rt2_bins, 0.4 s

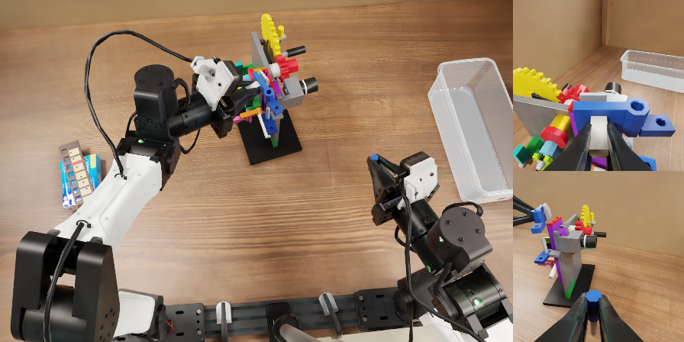R 218 -169 240, 93 34 -15, 34 -94 -1, 10. L 369 30 252, 46 -86 -20, -88 -47 -3, 12. Camera -41 47 891, 37 -2 -93, -8 -100 -1

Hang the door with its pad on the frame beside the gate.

0 128 128 128 128 128 128 255 128 128 129 128 128 129 255
